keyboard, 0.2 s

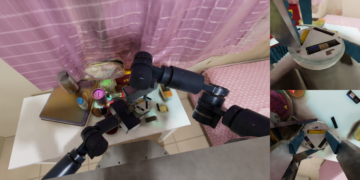R 25 624 296, 0 100 -1, 87 1 49, 50. L 34 660 278, 74 38 56, 61 0 -80, 91. Base. Head -10 60. Camera 701, 0 87 50, 100 0 0

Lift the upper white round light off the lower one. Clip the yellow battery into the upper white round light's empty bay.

R> f2 w1 L> x16
